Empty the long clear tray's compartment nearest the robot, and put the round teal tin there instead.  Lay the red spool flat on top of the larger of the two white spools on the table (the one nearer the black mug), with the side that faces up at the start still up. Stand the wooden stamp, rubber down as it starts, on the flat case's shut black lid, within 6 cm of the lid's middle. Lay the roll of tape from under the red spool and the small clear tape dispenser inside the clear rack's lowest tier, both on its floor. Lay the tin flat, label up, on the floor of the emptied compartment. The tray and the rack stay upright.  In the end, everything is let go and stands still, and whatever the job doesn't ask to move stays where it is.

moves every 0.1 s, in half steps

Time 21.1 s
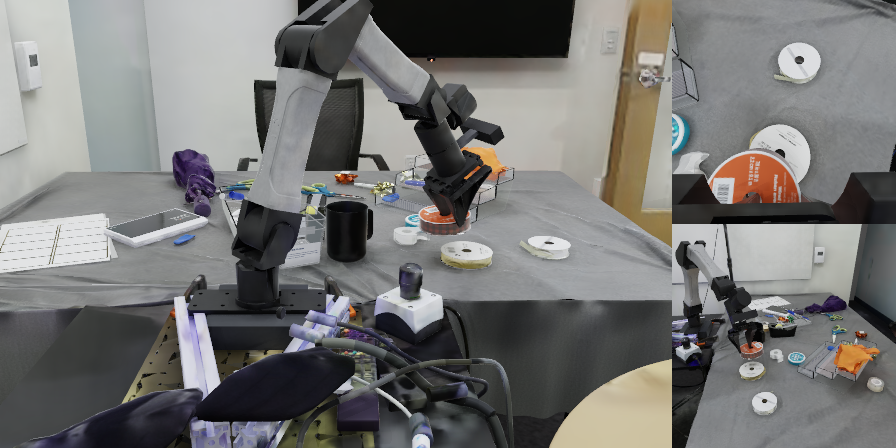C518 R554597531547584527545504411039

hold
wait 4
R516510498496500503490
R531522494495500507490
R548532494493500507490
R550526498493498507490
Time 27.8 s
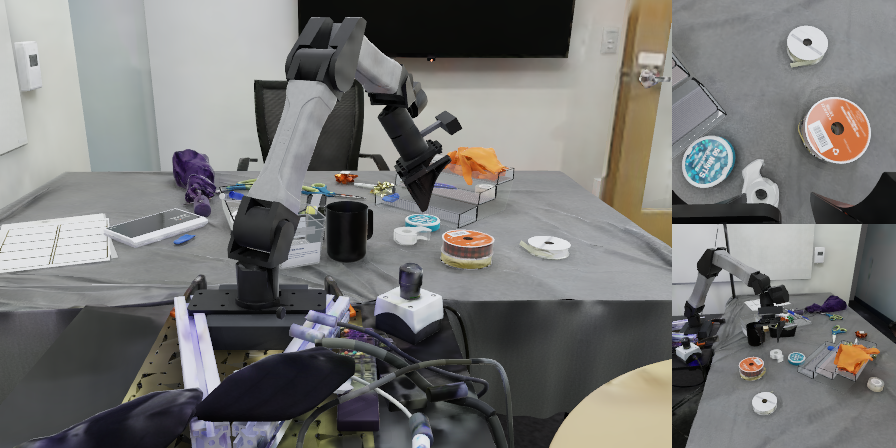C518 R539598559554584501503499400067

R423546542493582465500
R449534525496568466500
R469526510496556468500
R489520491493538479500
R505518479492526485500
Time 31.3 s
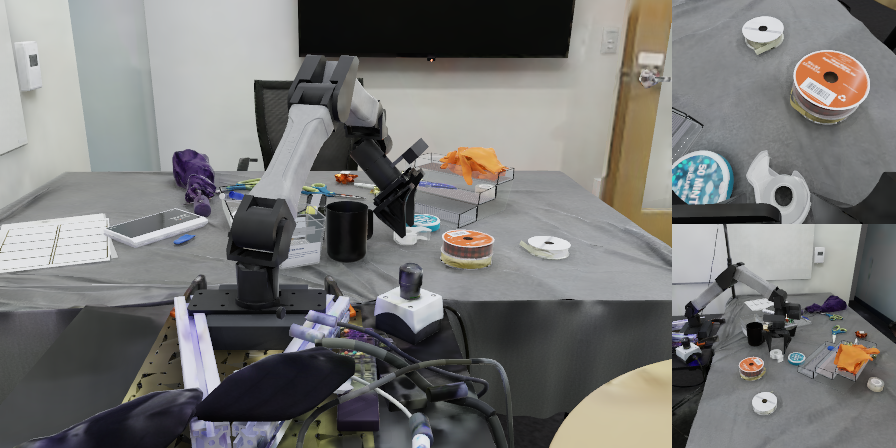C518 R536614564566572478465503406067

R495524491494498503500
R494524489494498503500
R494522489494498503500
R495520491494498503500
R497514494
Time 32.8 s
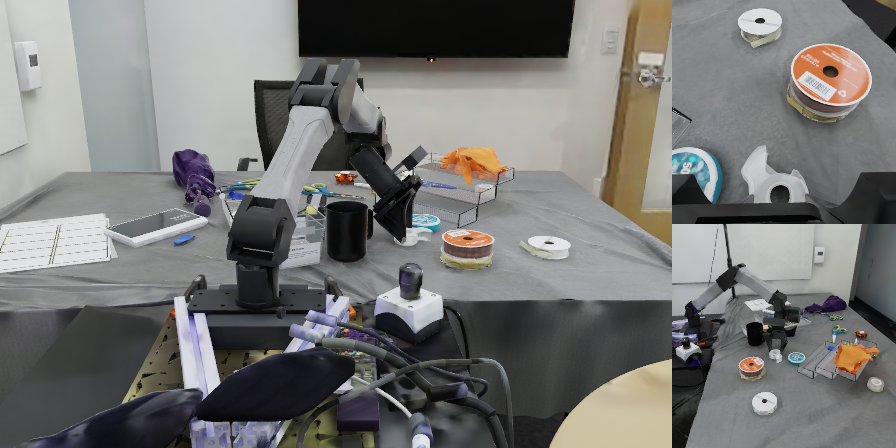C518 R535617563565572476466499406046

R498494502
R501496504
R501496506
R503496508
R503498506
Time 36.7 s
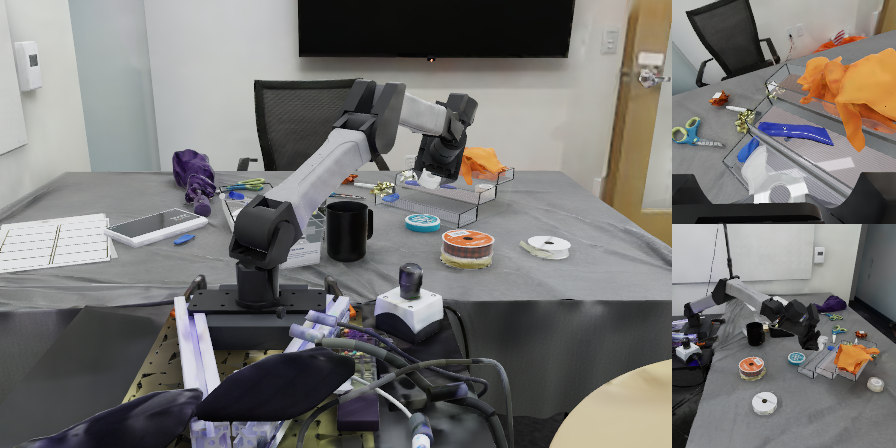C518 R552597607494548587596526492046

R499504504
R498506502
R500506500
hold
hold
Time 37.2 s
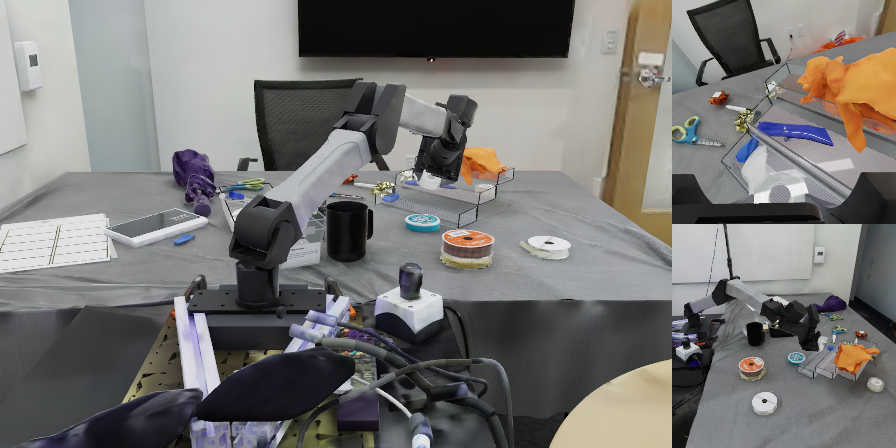C518 R552598607494548588596526493046

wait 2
R497514510502500498490
R497528521506498497490
R498544518
R498550512500500500490
R493540511
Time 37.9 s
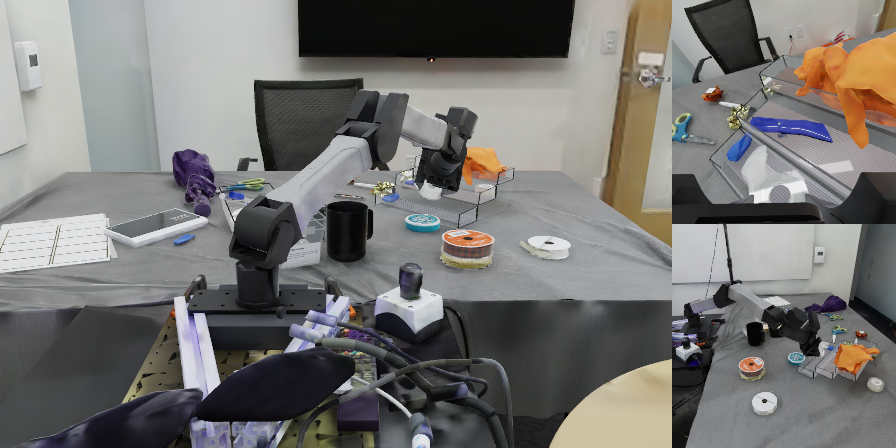C518 R553605609494547588597525493046

R493526511
R495508511
R495500511
R497502510
R497510508500500500490
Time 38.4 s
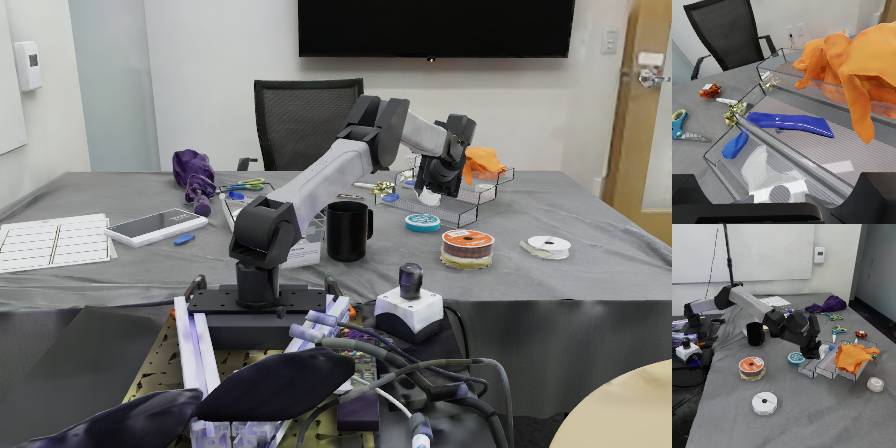C518 R553608609494547588597524493046

R495520505
R493524505
R492518503
R492510503
R495502505
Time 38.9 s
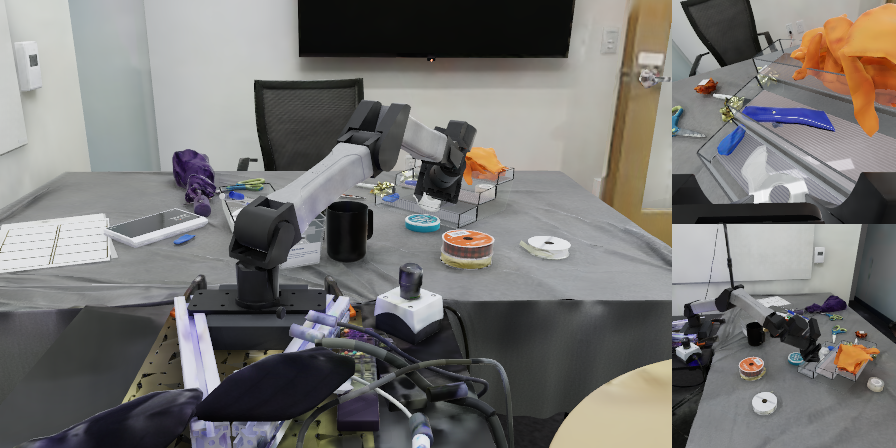C518 R553612609494547588597525493046

R495498505
R493498505
R493498505
R495498505
R494500503
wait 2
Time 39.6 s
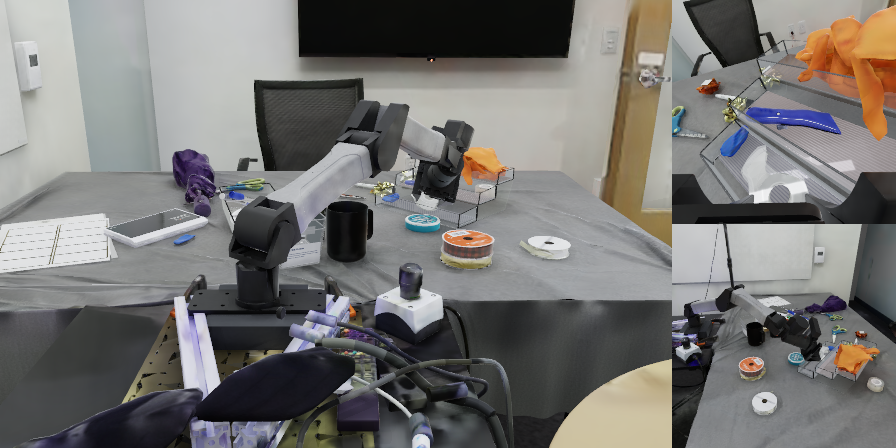C518 R552611610493547588597525494046

R504500497
R504500497
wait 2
R504500497
hold
R502500498498500500515
R502500498498500500515
R502500498498500500514
hold
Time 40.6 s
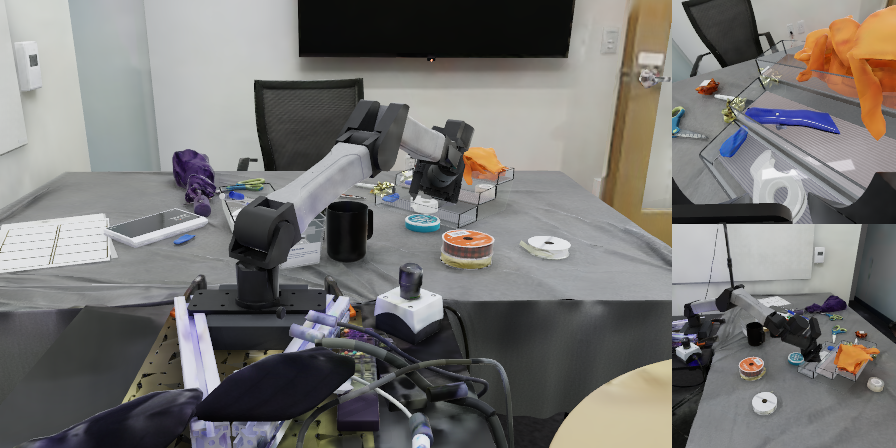C518 R552611610494547588597525493061

hold
hold
R500506498
R500492498
R500476498500500500500
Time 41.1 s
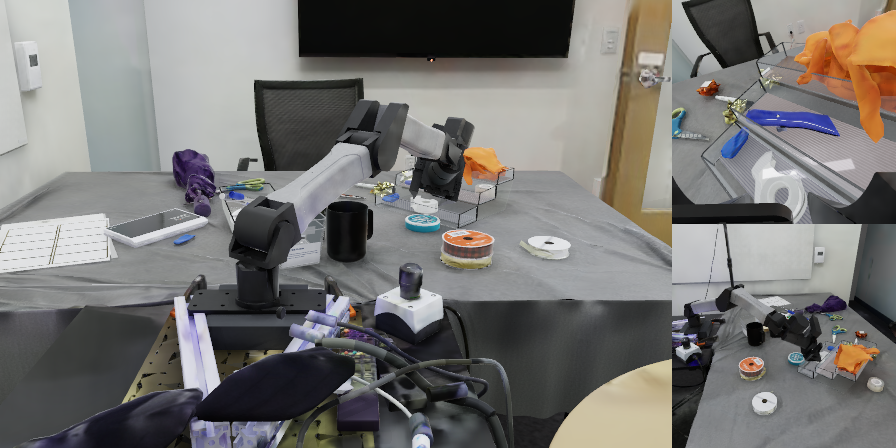C518 R552610610494548588597525493061

R500448498504500497500
R500424498506500497500
R474388487500506502500
R451354478495512507500
R419328464484520514500
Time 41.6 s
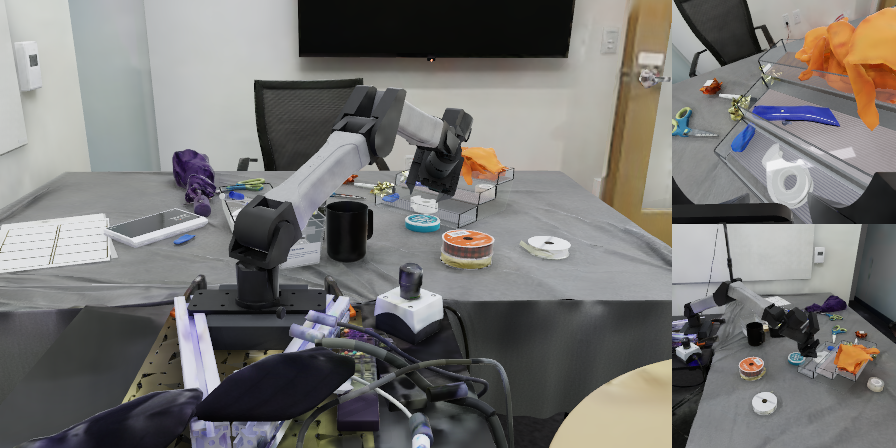C518 R548603606495553585595529487061

R395320465480524519500
R367348453473528524500
R355388436465532529500
R348438419461536529493
R351468412461540527493
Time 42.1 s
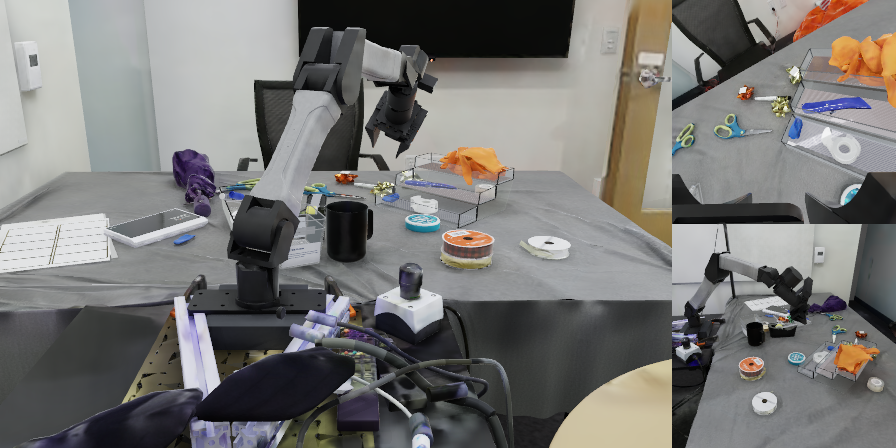C518 R522578598499566575588536469053

R353486408464542521493
R356484414470542514500
R356478418475542507491
R359472422480542505500
R361474421482542504483
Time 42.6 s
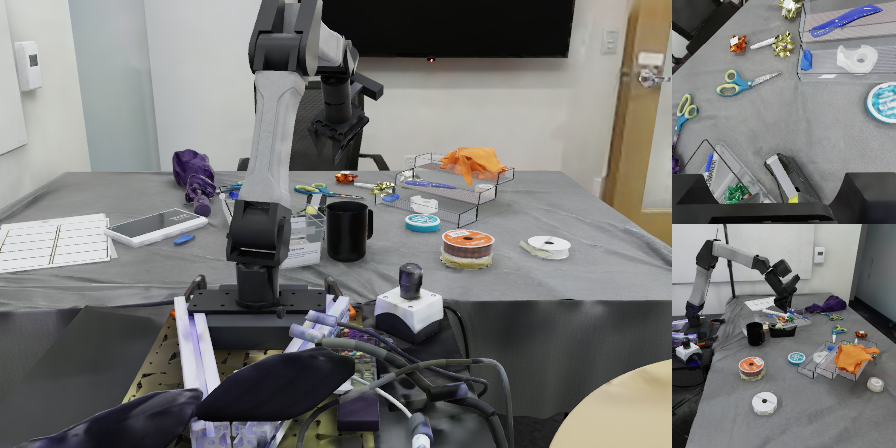C518 R493579584505581559578534447040

R364478419480544505489
R366488419480546505493
R366498415478548505506
R376532413480554503500
R388558416484560498500
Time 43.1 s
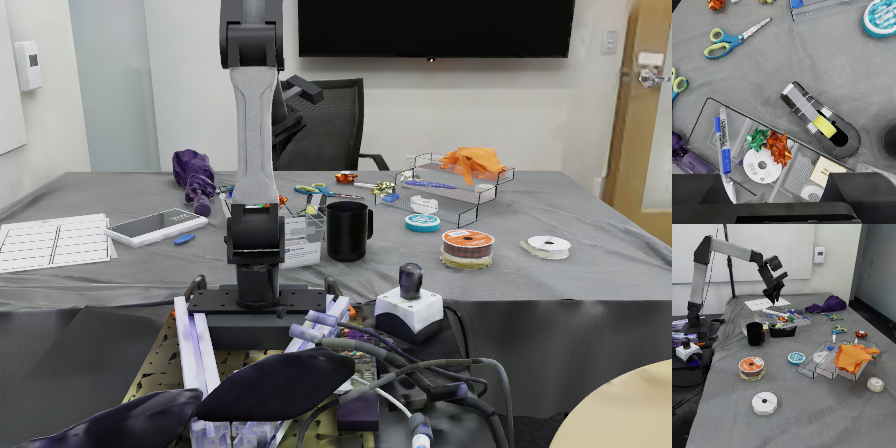C518 R459581569516589542563524426028

R421584432489562493500
R449594450497560490500
R477584475503552492500
R491578489505544491500
R500544502509530495500
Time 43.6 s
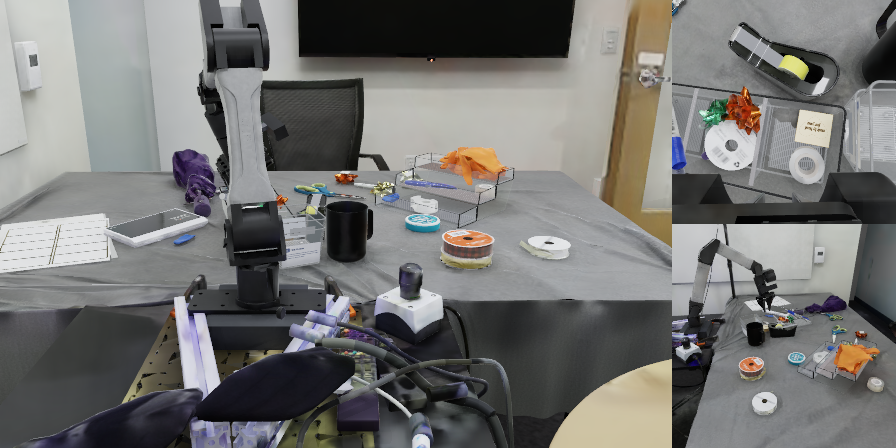C518 R448598559531591528541514410028

R501516510512520498500
R499502508510510501500
R497500506508506501500
R496500503506504501500
R496502503506502501500
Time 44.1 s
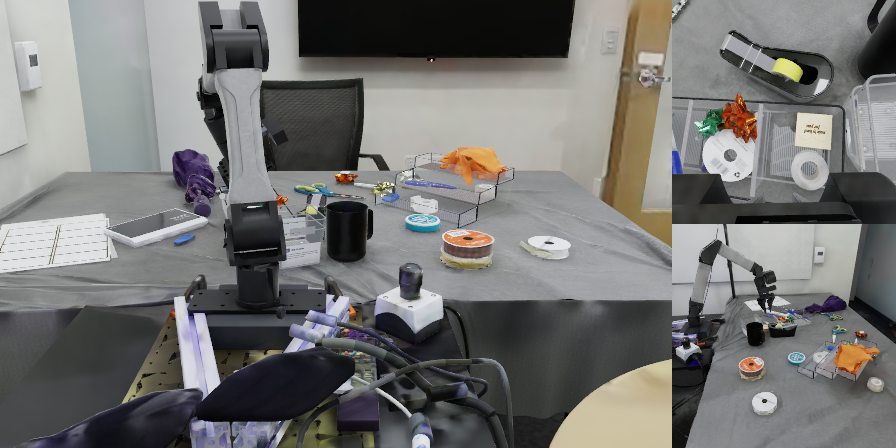C518 R449599561534589529536517408028

hold
hold
R498492500
R498490502
R500490500
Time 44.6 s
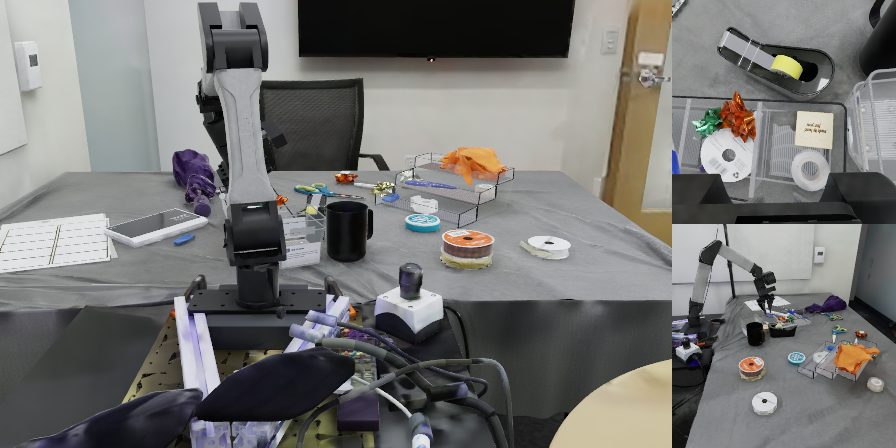C518 R448600560534589530535517408028

R500490500
R500490500
R500492500
R500496500
hold
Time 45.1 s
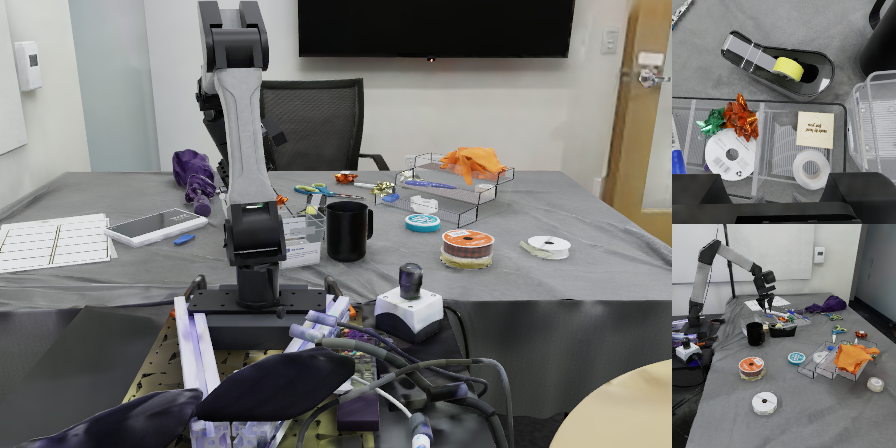C518 R448599561534589531535519408028

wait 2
R507518495494502497500
R515536492488504498500
R521556489483506496500
R526570486479506495500
R524578485477506495500
R523564489481506496500
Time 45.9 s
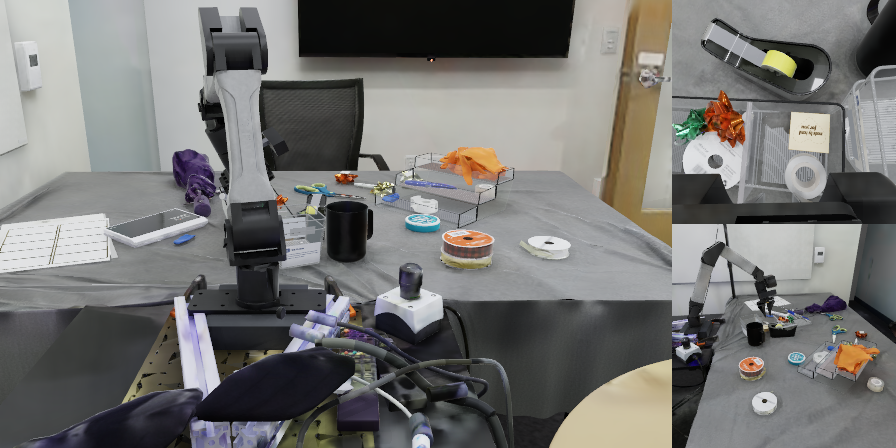C518 R450606559536590525534512407028

R519552489484504498500
R513544490486504498500
R511544489486502498500
R511544489486502498500
R511542489486502498500
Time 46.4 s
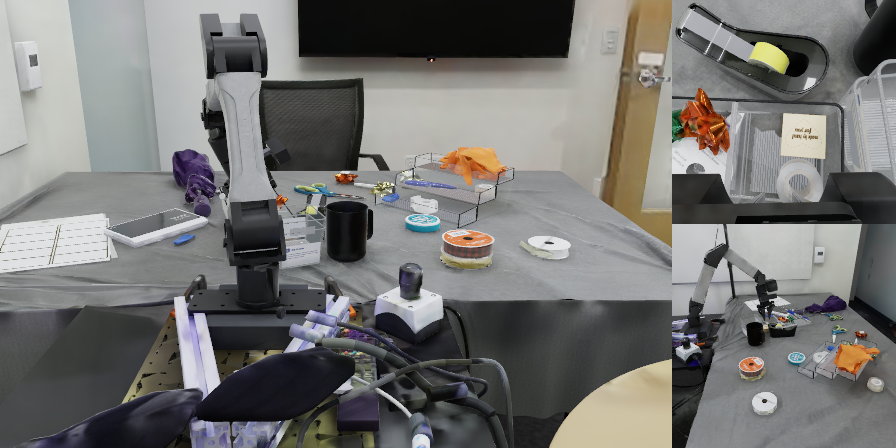C518 R451610558537591521534508406028

R511542489486502498500
R511542489486502498500
R511538491488502500500
R509532493490502499500
R509526495492502499500
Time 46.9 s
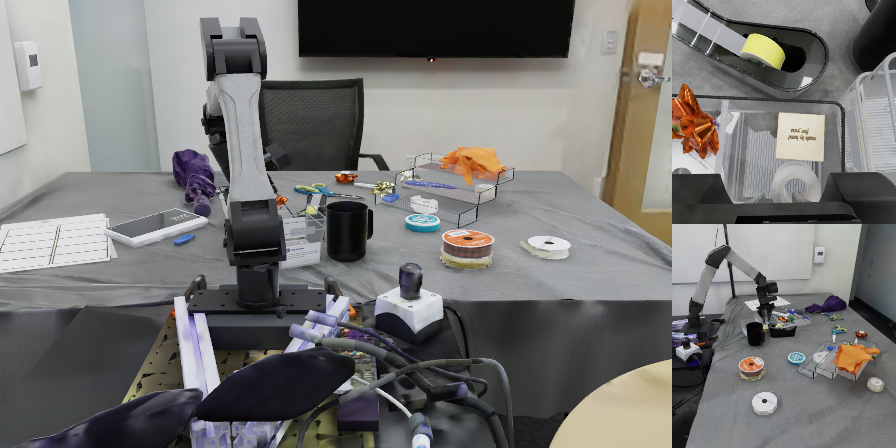C518 R452613557538591518534505406028

R507526495492502499500
R507526495492502499500
R507526495492502499500
R505520495492502501500
R502510500
hold
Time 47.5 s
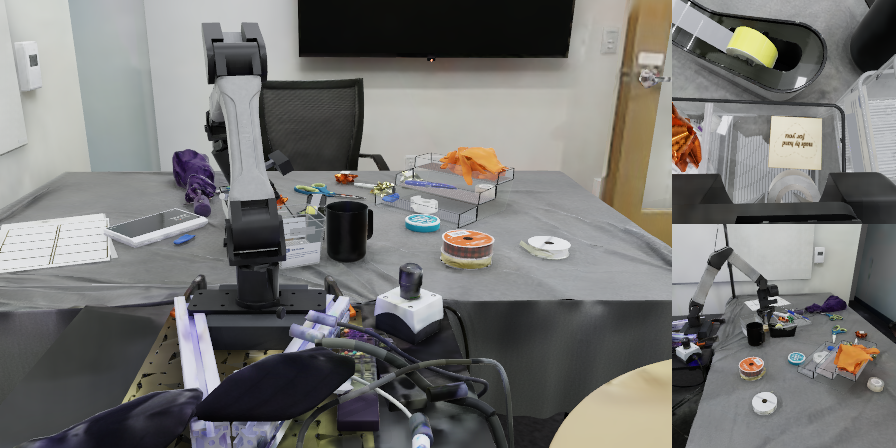C518 R453616556539591514532501405028

R494498503
R496498501
hold
hold
R498500498500500500472
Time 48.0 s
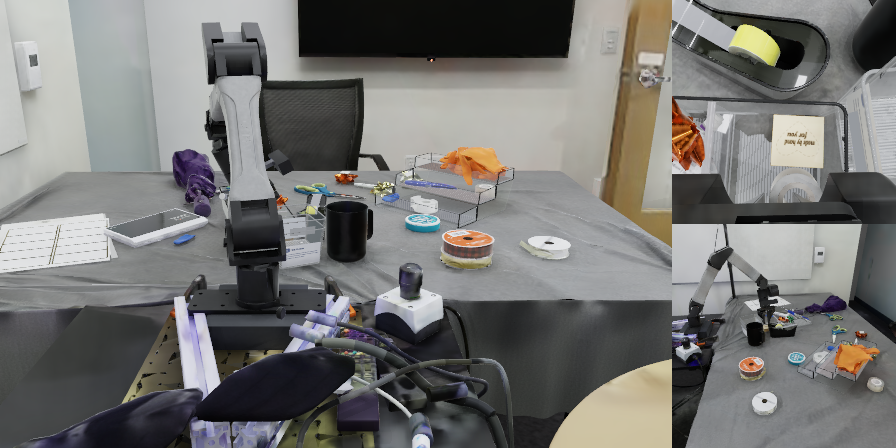C518 R453616557538591514532501405022

R498498498500500500472
R500500498500500500484
R500500498500500500485
R500500498500500500485
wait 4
R499480504506500501490
R498462512510500503490
R496428515510500503490
R496392519508500501490
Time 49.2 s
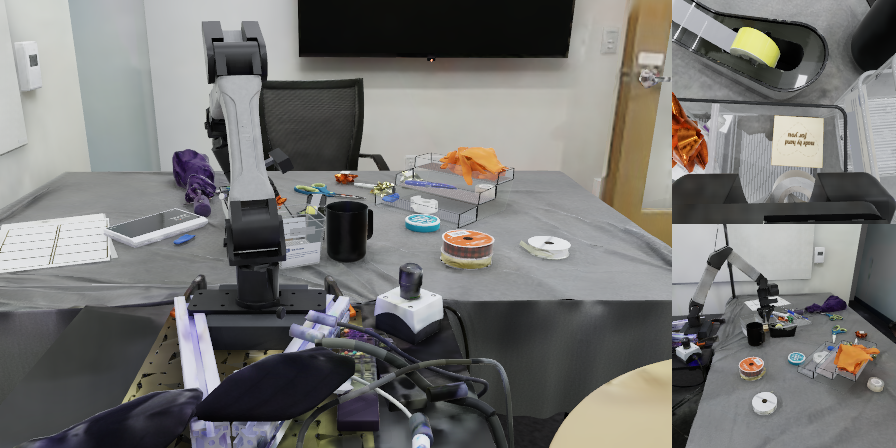C518 R452613557538592514532501405016

R505362524504496501490
R515348524500492502490
R555356521500482502490
R593372516500474502490
R630408521502468498490
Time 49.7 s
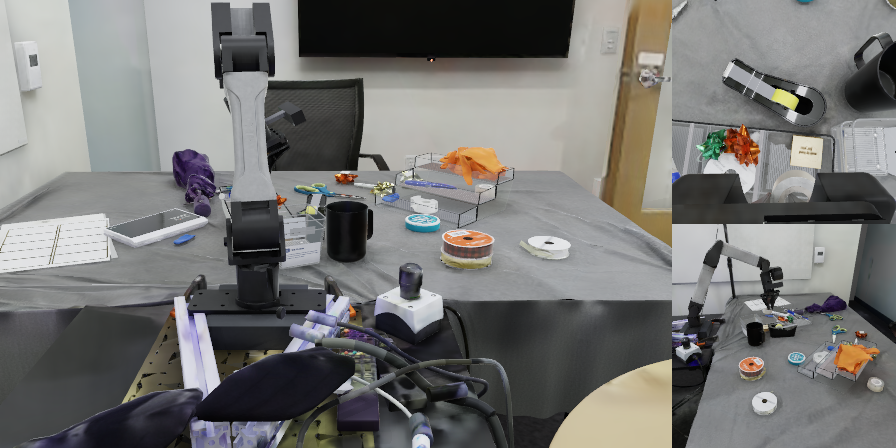C518 R460590564534592519538505408016

R644434534505464495490
R643456548511460492490
R641466562517458492490
R639468575523456489490
R642472582525456489490
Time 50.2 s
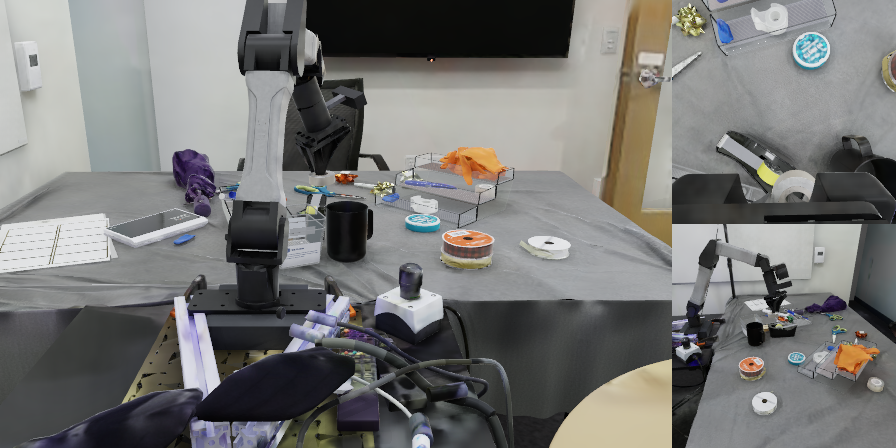C518 R491584570532590528553507415016

R644482584523458487490
R646492582519458487490
R645496578518458486490
R645496576518458486490
R643504574520456481490
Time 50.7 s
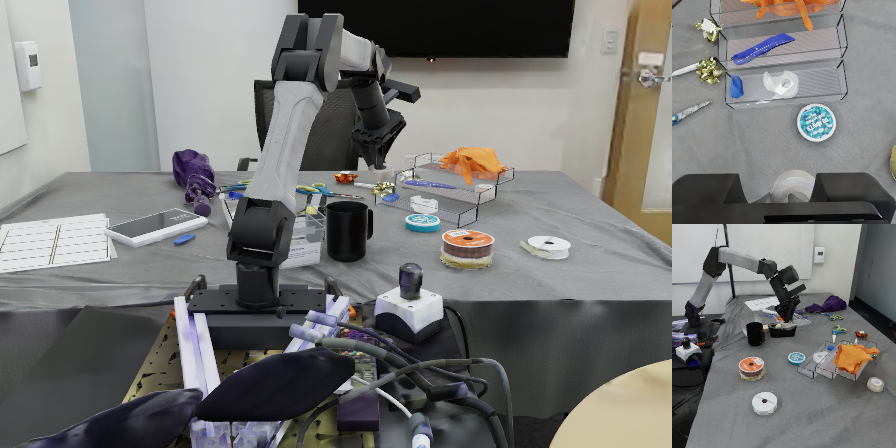C518 R522585583530585543569512428016

R643516572519456477490
R636536569518456471490
R634550567518454467490
R619554563518456467490
R611548560518460465490
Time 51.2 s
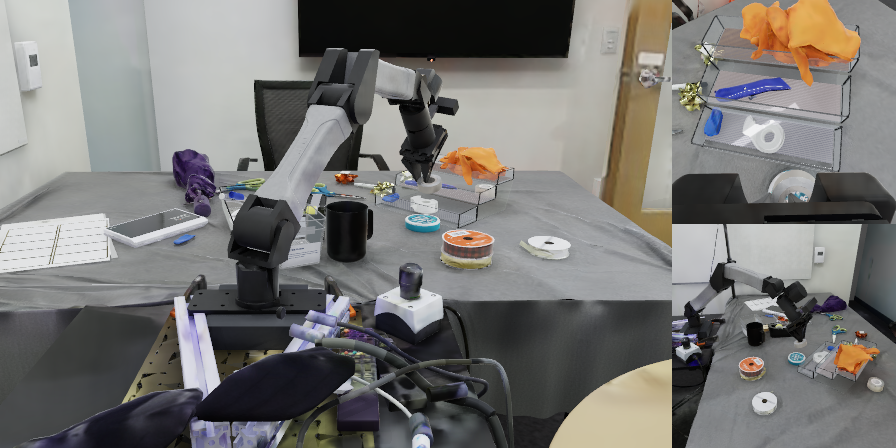C518 R548596592529577556584507447016

R587530551518468469490
R569512548519474473490
R543492539516482480490
R528480533514488484490
R517480524511492489490
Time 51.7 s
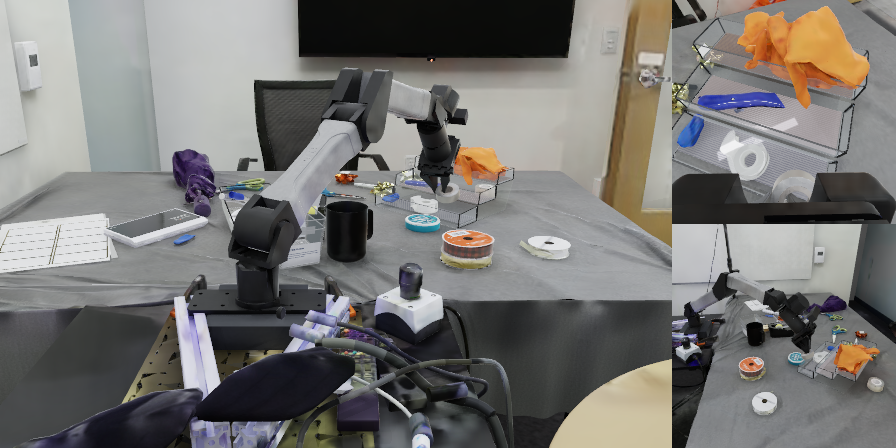C518 R557601596529572563590501457016

R513484519509496491490
R512486515507498493490
R512488513505498493490
R509490511505498495490
R507494509
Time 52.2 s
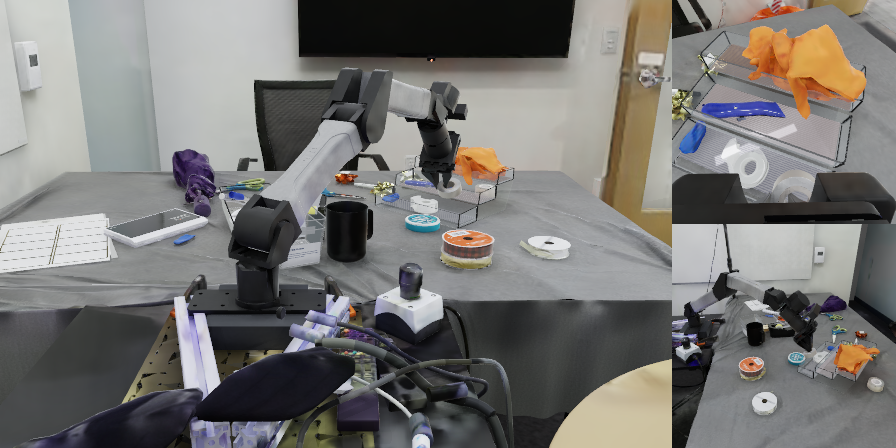C518 R559599599530568567591500459016

R504502503
R502506498
R502506498
R502504498
R502504498
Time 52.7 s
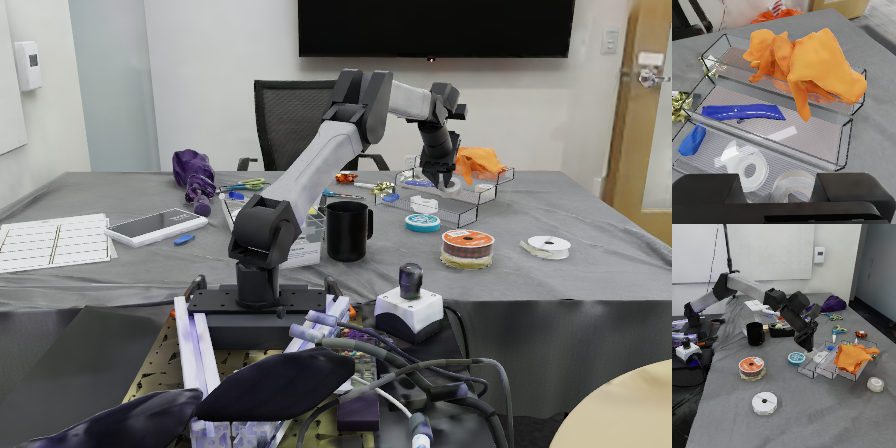C518 R559599599530568567592499460016

R499502496
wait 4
R500504502500508500490
R501508504500514500490
R505516509502524500490
R511526511504534499490
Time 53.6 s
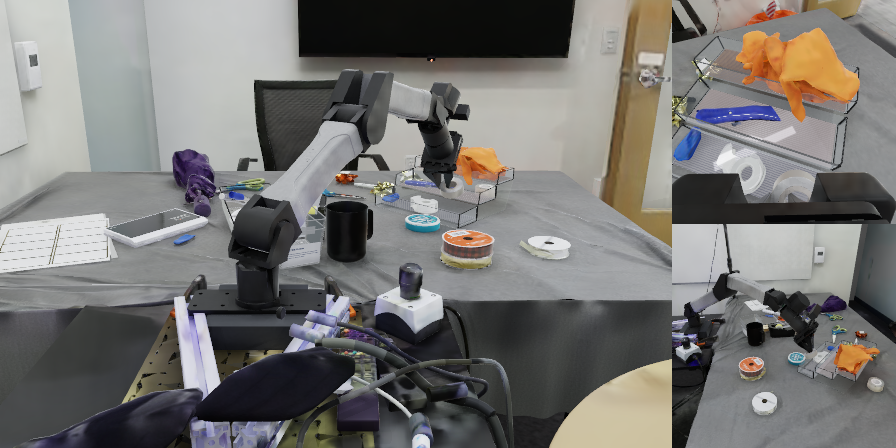C518 R560599599534567566589500455016

R511542509502530500490
R501554510498522502490
R495560507494514503490
R493556505494512503490
R495530507498508500490
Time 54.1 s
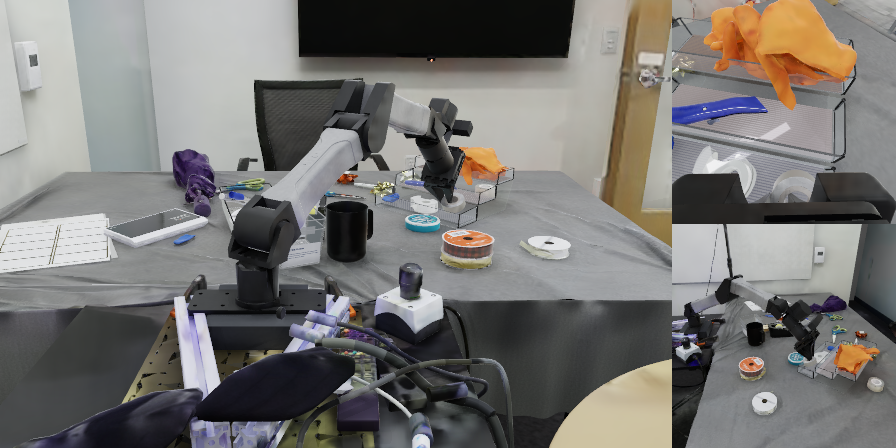C518 R562609599539569561584501446016

R497510510500506498490
R500502512
R498508512
R495516511
R495524509500504500490
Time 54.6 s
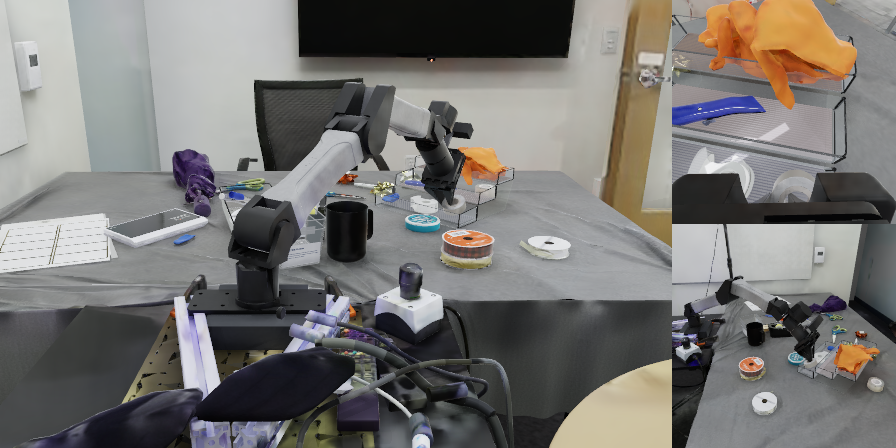C518 R562610600540568561584500445016

R493524507
R493522505
R493516505
R493510507
R493508507
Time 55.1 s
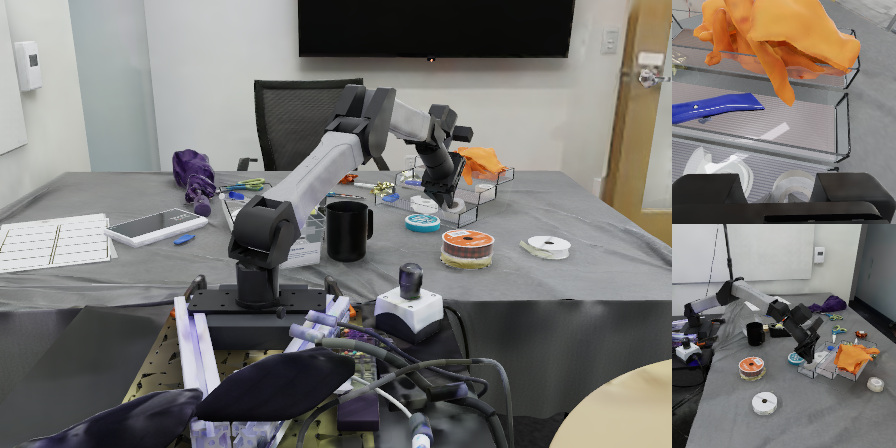C518 R562612600540569561583501444016

R493508505
R495508505
hold
hold
hold
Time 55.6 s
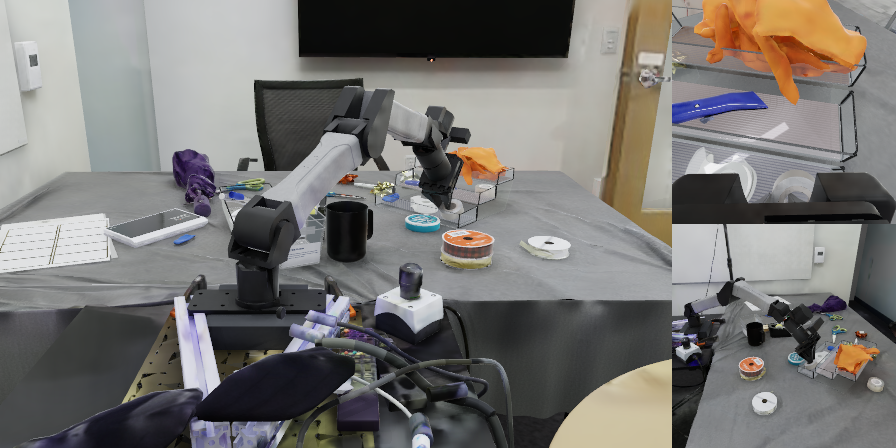C518 R561613601541569560583500444016

hold
R502500498498500500514
R500502498498500500514
R500500498498500500513
R499500494
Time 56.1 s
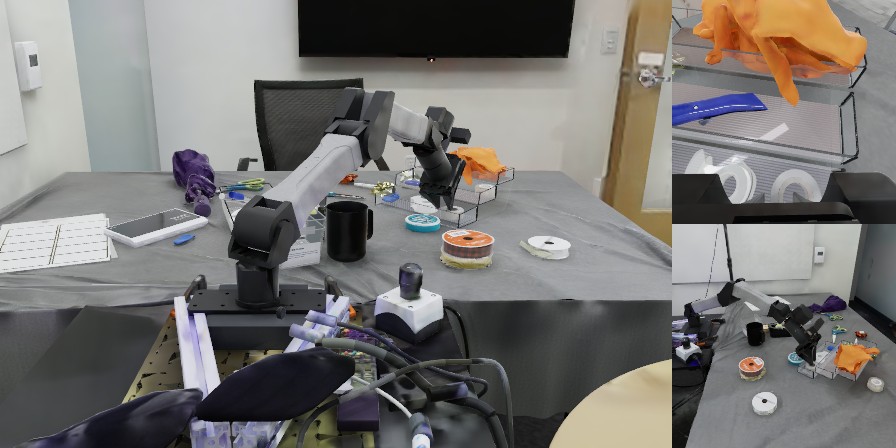C518 R562613601541568560583500443029

R497500496
R497498496
R499498496
R499500496
R499484496
R500470498502500498500
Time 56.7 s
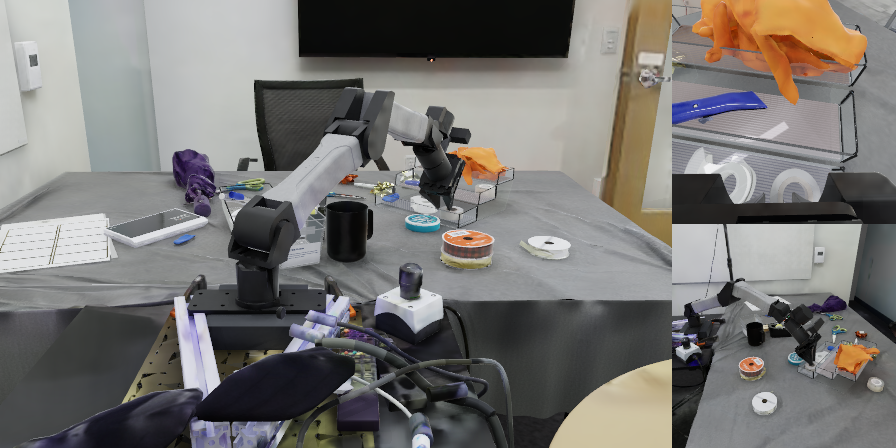C518 R561613600541569560582500443028

R500444498506500497500
R500418500507500495500
R476392489505496493500
R455368480503492494500
R415362465495484493500
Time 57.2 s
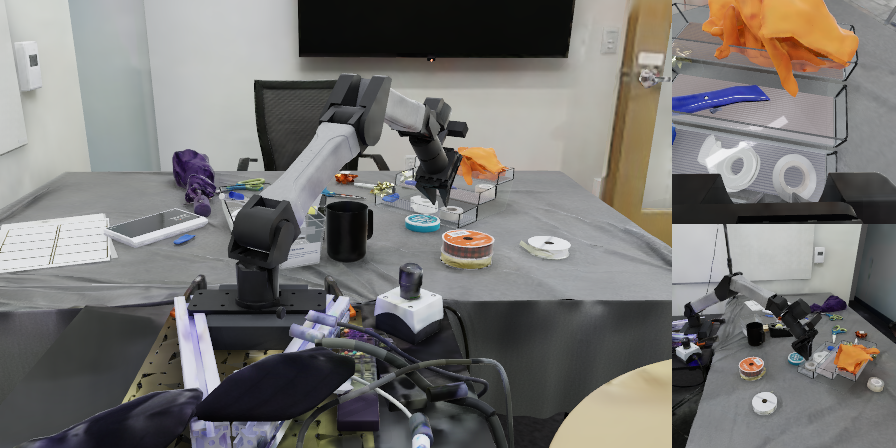C518 R557606596539572557583499444028

R388366462493478491500
R367394451487472492500
R359422442483470492500
R362450433479468493511
R365466427477468491511
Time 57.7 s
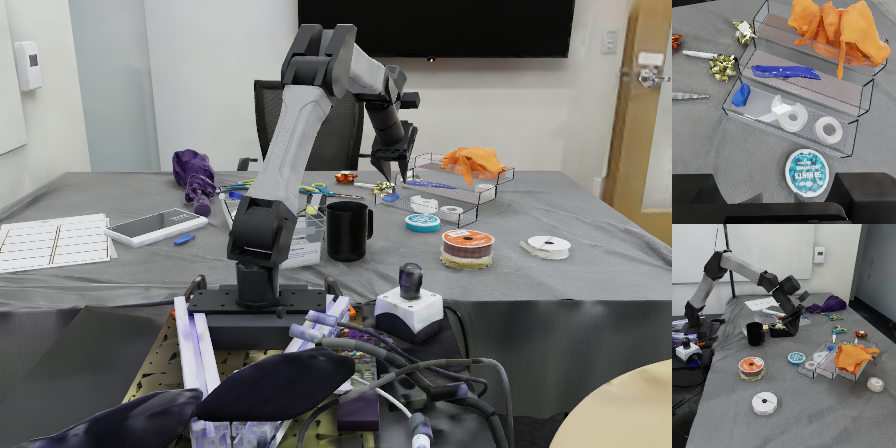C518 R529592586530578555592492461037

R367472425477466491513
R365472425478464489505
R365470427480462488512
R365470427481462490507
R367474427481462490519
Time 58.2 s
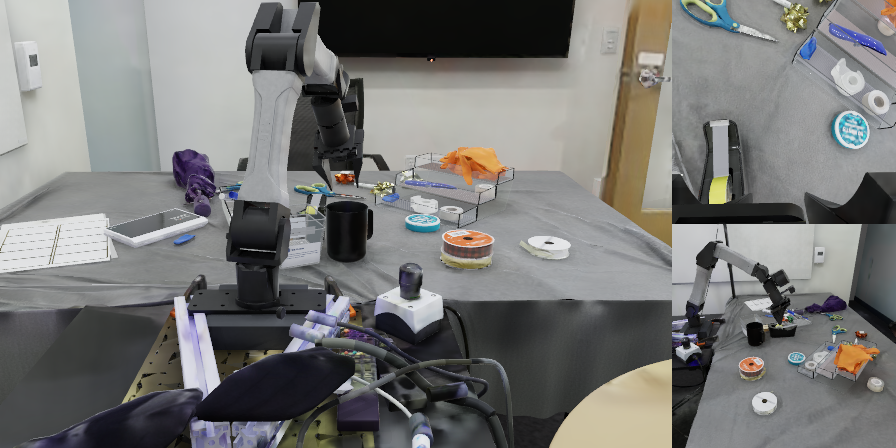C518 R499592572520587546598484488057

R369478424481462490514
R371496420479462491508
R375512420477464491500
R396534431479468491500
R416550440481472492500
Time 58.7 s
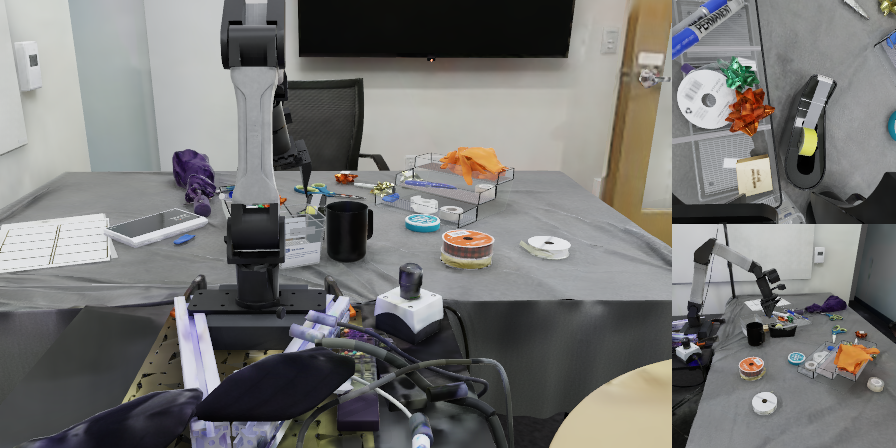C518 R472596558513593535596480517068

R448548458487480494500
R471544476493486493500
R489530491497492496500
R500520500
R503510504
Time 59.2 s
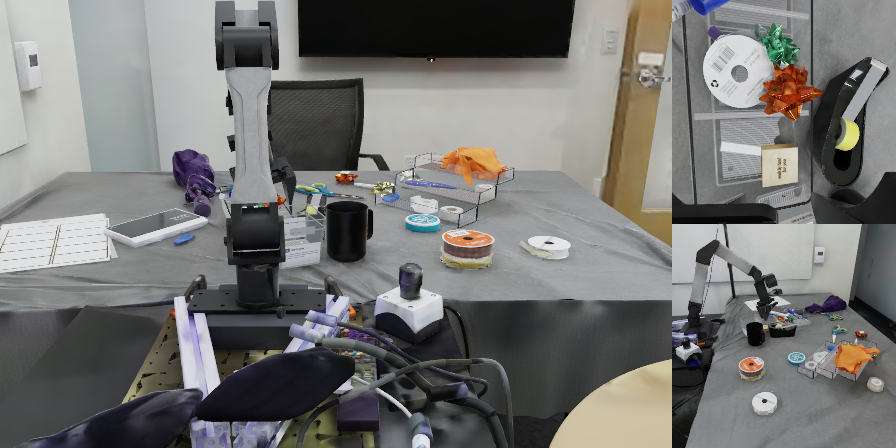C518 R466602553513595529594479526068

R501506506
R501506504
R501506504
R500504502
hold
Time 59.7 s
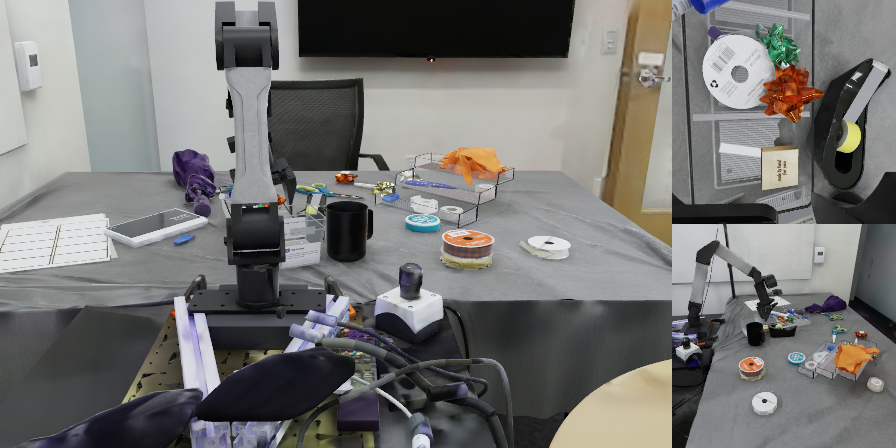C518 R466603553513595530594479526068

hold
hold
hold
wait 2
R499512504
R497524508
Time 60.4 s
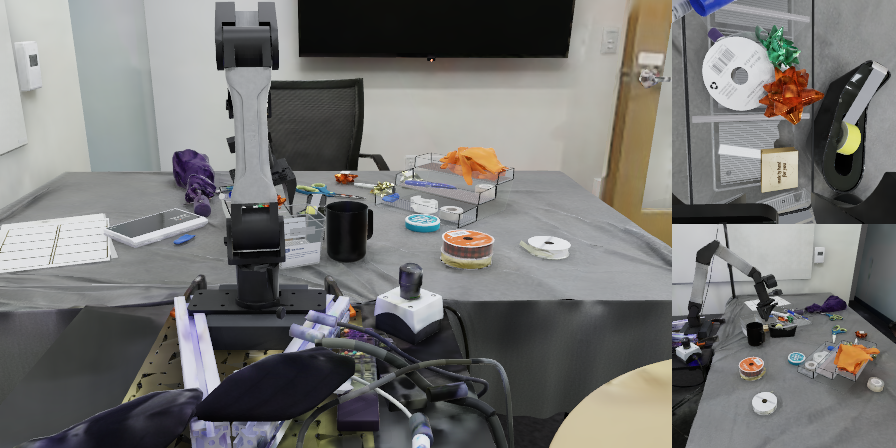C518 R466603554513594531594478526068

R497524508
R499532508500502498500
R501536506
R501538506
R501534506
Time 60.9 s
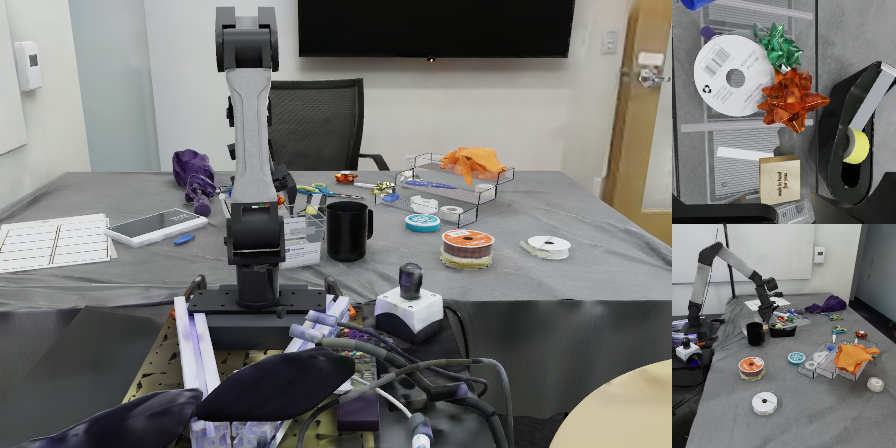C518 R466607555514594532594477526068

R501526504
R501522504
R502524502
R504528501
R506530501
